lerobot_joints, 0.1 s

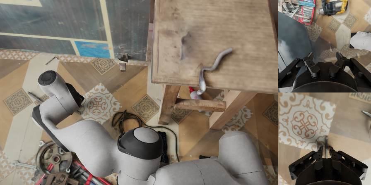R joints 21 68 -51 -76 55 118 116, 703 -456 20, -1 0 -100, 34 94 0, 21. L joints -1 -42 -1 -153 1 114 45, 335 271 327, 4 2 -100, -100 5 -3, 85. Camera 301 -171 1057, 9 -39 -92, -98 -22 0
{"right_j1.pos": 21.1, "right_j2.pos": 68.5, "right_j3.pos": -51.1, "right_j4.pos": -76.4, "right_j5.pos": 55.4, "right_j6.pos": 118.4, "right_j7.pos": 116.1, "right_grip.pos": 25, "left_j1.pos": -0.9, "left_j2.pos": -41.6, "left_j3.pos": -1.1, "left_j4.pos": -153.4, "left_j5.pos": 0.8, "left_j6.pos": 113.5, "left_j7.pos": 45.4, "left_grip.pos": 100}

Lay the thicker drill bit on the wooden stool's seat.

{"right_j1.pos": 21.1, "right_j2.pos": 68.5, "right_j3.pos": -51.1, "right_j4.pos": -76.4, "right_j5.pos": 55.5, "right_j6.pos": 118.4, "right_j7.pos": 116.1, "right_grip.pos": 22, "left_j1.pos": -0.9, "left_j2.pos": -41.6, "left_j3.pos": -1.1, "left_j4.pos": -153.4, "left_j5.pos": 0.8, "left_j6.pos": 113.5, "left_j7.pos": 45.4, "left_grip.pos": 100}
